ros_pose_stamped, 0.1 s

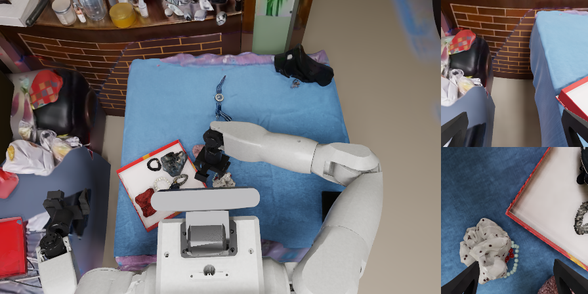R 447 6 103, -27 13 -95, 45 89 -1, 69. L 382 482 160, 93 0 -37, 0 -100 0, 89. Camera -35 -30 1343, 43 0 -90, -5 -100 -2
right_pose: {position: {x: 0.4474, y: 0.0060, z: 0.1026}, orientation: {x: -0.232, y: -0.961, z: -0.031, w: 0.147}}
right_gripper: {position: 0.0690}
left_pose: {position: {x: 0.3816, y: 0.4816, z: 0.1599}, orientation: {x: 0.829, y: -0.001, z: 0.559, w: 0.002}}
left_gripper: {position: 0.0891}

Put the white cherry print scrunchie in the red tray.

right_pose: {position: {x: 0.4525, y: -0.0098, z: 0.1055}, orientation: {x: -0.233, y: -0.960, z: -0.034, w: 0.150}}
right_gripper: {position: 0.0703}
left_pose: {position: {x: 0.3815, y: 0.4814, z: 0.1597}, orientation: {x: 0.829, y: -0.001, z: 0.559, w: 0.002}}
